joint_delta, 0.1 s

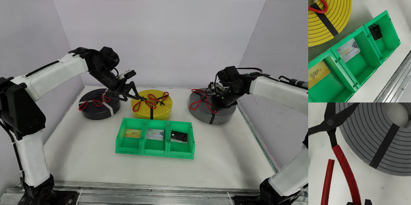R joints 19 92 78 -50 6 0, 375 -291 172, 44 5 -90, 28 -95 9, 9. L joints -28 109 111 -69 34 -4, 337 118 251, 2 -64 -77, -53 -66 53, 93. Camera -170 7 662, 76 1 -65, 2 -100 1

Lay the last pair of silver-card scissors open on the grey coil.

R438540532507476445491 L500499499502500504501
